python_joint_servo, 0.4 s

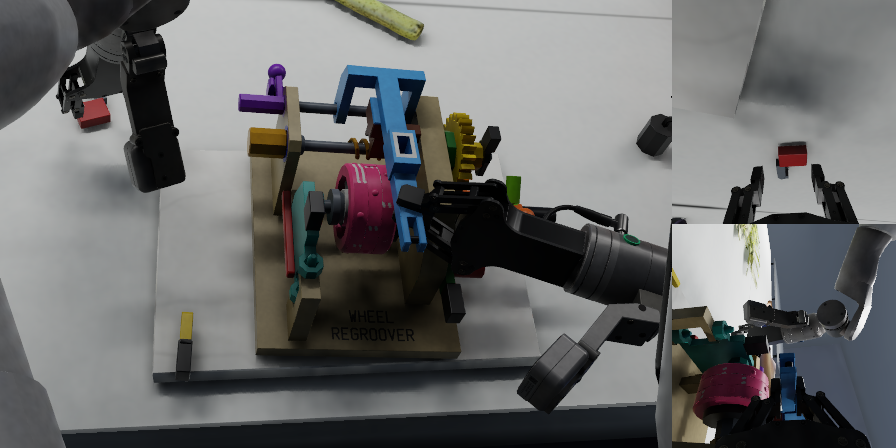R joints 55 58 -95 -102 -31 -14 -28, 407 -17 179, 39 92 -2, 7 -1 100, 12. L joints -90 19 124 -49 17 -28 -47, 626 218 43, 31 11 -95, -33 94 0, 46. Camera 2 203 750, 55 -23 -81, -12 -97 19
right.servo_j([0.965, 1.020, -1.655, -1.778, -0.538, -0.247, -0.494])
right.gripper.move(0.012)
left.servo_j([-1.570, 0.325, 2.159, -0.861, 0.301, -0.488, -0.819])
left.gripper.move(0.046)

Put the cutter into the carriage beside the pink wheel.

right.gripper.move(0.000)
left.servo_j([-1.569, 0.332, 2.161, -0.857, 0.302, -0.480, -0.816])
left.gripper.move(0.047)
